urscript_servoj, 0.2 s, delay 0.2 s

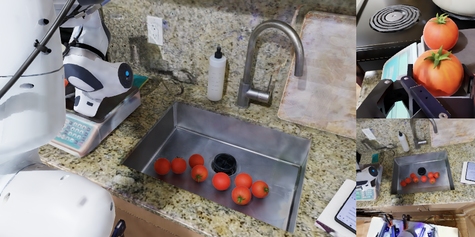R joints 12 18 26 -134 99 135 40, 369 466 268, -11 88 -47, 99 6 -11, 62. Camera -92 -307 825, 66 41 -63, 53 -85 0
servoj([0.2100, 0.3112, 0.4467, -2.3354, 1.7243, 2.3530, 0.6912])
rq_move(76)

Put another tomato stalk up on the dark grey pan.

servoj([0.2163, 0.3737, 0.4468, -2.2753, 1.7614, 2.3591, 0.6526])
rq_move(192)
